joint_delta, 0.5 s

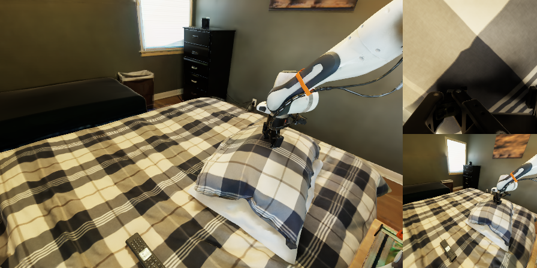R joints -17 21 -1 -121 1 143 -80, 550 -180 259, 0 0 -100, -88 48 0, 64. Camera 174 550 768, 65 -55 -52, -62 -78 5

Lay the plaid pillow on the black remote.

R525411530474488438489460
